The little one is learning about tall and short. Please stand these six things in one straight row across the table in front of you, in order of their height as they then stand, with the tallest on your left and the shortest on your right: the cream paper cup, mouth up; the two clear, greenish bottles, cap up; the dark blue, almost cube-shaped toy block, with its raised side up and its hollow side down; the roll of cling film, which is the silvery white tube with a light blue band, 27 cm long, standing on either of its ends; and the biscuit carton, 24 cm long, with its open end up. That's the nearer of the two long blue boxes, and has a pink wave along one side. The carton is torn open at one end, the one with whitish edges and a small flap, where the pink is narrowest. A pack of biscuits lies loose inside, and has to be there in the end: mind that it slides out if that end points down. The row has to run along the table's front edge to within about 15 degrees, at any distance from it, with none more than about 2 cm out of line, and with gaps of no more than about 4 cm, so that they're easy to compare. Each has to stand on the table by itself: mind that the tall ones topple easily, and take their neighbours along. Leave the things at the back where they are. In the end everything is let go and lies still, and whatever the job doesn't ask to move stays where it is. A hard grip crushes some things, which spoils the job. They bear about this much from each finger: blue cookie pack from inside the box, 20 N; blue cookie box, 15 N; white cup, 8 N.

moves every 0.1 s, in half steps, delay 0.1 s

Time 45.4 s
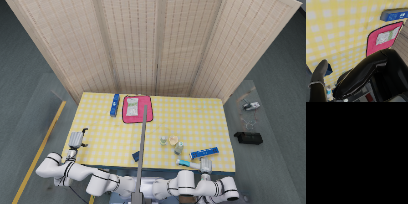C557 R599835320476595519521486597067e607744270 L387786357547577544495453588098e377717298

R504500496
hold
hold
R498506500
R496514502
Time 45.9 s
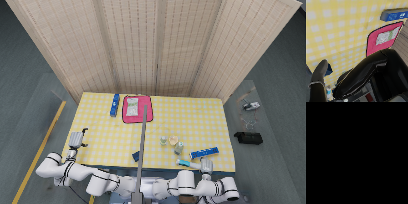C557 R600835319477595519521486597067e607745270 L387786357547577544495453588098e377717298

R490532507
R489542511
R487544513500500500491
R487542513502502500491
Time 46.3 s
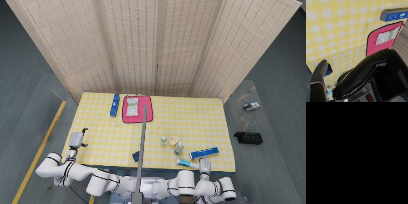C557 R599842320477596518521487597065e605750270 L387786357547577544495453588098e377717298

R491530511502500500493
R492518507
R498506506500500500464
R496502504500500500465
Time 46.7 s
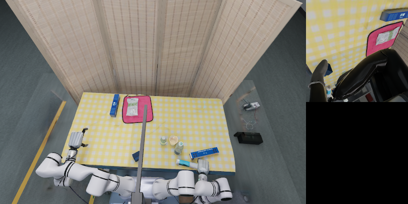C557 R598847321477596518521486597047e603755270 L387786357547577544495453588098e377717298

R498500504500500500484
R498500504502500500484
R498498504502500500484
R496492504
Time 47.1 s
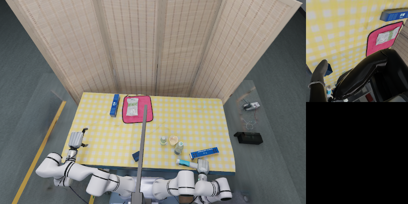C557 R597847321478596518521486597038e603755270 L387786357547577544495453588098e377717298

R498486502
R496474504500496496490
R492464507497492492490
R483450509497486490490
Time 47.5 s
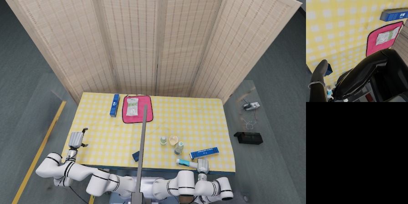C557 R596844322479596517519487597038e604753271 L387786357547577544495453588098e377717298

R479442510497480486490
R473438512499476482490
R469438512498474480490
R467438513498474480490
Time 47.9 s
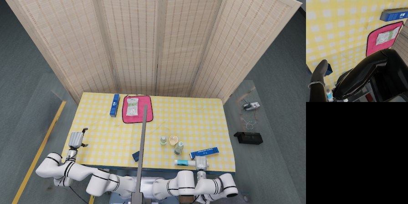C557 R592832324489599513502488599038e607744274 L387786357547577544495453588098e377717298

R469438512500474480490
R469438512502474480490
R469440512502472478490
R467442513502472480490
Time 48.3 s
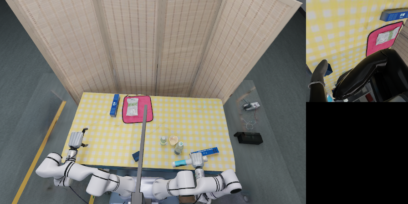C557 R585820326503599512481489598038e608736278 L387786357547577544495453588098e377717298

R467442513504474480490
R465450513506474479490
R463460513507472481490
R463472513506472479490
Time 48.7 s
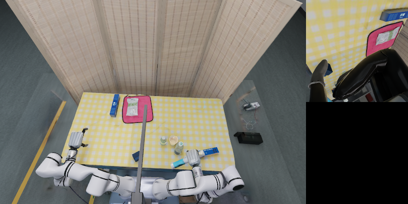C557 R578809329516597517460490591038e609730281 L387786357547577544495453588098e377717298

R461478513508472479490e500496502
R457484513511472481490e500502502
R459486515513472481490
R457490515513470483490
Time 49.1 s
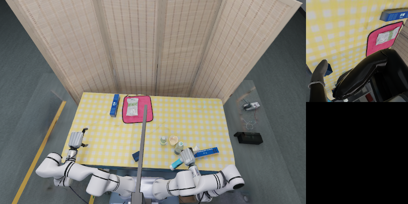C557 R570804332526592528441492580038e609728283 L387786357547577544495453588098e377717298

R455488516513470483490
R457488515515470483490
R457488515517470485490
R457490515517470485490
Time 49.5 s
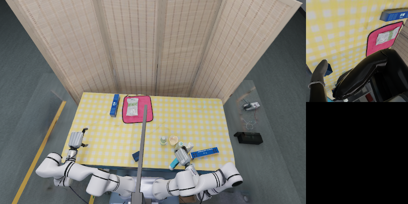C557 R561802335530585543424494565038e608730286 L387786357547577544495453588098e377717298

R457488515517470487490
R457488515519470486490
R457488517521470486490
R455488518521468490490
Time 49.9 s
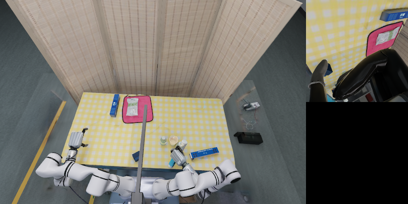C557 R553800338528575560412495547038e607731290 L387786357547577544495453588098e377717298

R457486517521468490490
R457486515521470490490
R457486515523470492490
R457488515524468494490
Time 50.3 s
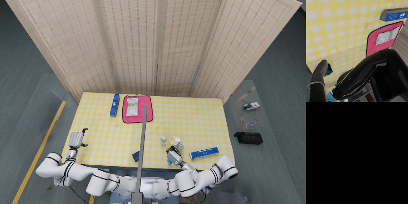C557 R544797341518563576403497525038e605732296 L387786357547577544495453588098e377717298

R457488517524468494490
R457486517524470496490
R455484518524470498490
R455486518524470498490
